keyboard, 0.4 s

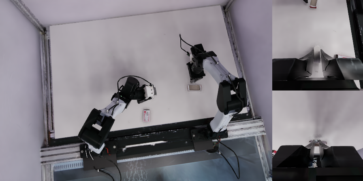R 335 1137 302, 1 100 -2, 99 0 16, 15. L 82 1123 205, 86 50 11, 14 -2 -99, 22. Camera 1163, 0 98 20, 100 0 0

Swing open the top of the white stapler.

R> a6 w7 q2 x7 L> x22
